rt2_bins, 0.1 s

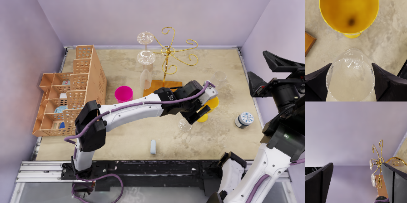R 245 -322 439, 100 0 -1, -1 0 -100, 87. L 227 -167 155, 32 -60 -74, -87 -49 2, 68. Camera -112 9 859, 48 0 -88, 0 -100 0

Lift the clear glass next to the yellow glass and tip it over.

0 128 128 128 128 128 128 0 117 137 143 115 135 135 108
